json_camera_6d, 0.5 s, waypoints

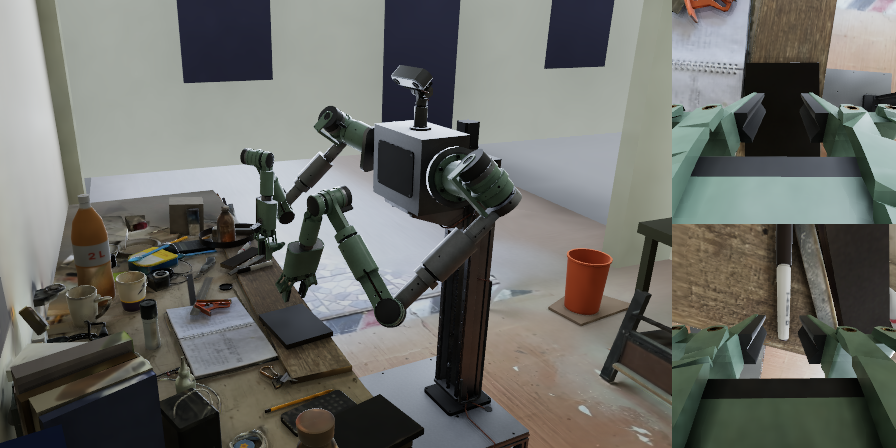R -247 103 2063, -6 95 29, -59 -27 76, 35. L -117 197 1651, -21 73 65, 87 -17 47, 38. Base. Head 0 45. Camera 870, 0 -94 -34
{"right": {"position": [-0.247, 0.103, 2.063], "rotation": [-0.804, 0.127, -0.580, -0.591, -0.271, 0.760], "gripper": 0.035}, "left": {"position": [-0.117, 0.197, 1.651], "rotation": [-0.449, -0.661, 0.601, 0.869, -0.167, 0.465], "gripper": 0.038}, "base": [0.000, 0.000, 0.000], "head": [0.000, 0.783]}

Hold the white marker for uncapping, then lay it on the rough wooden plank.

{"right": {"position": [-0.247, 0.127, 2.071], "rotation": [-0.804, 0.127, -0.580, -0.591, -0.271, 0.760], "gripper": 0.037}, "left": {"position": [-0.117, 0.197, 1.651], "rotation": [-0.450, -0.662, 0.600, 0.870, -0.172, 0.463], "gripper": 0.040}, "base": [0.000, 0.000, 0.000], "head": [0.000, 0.782]}
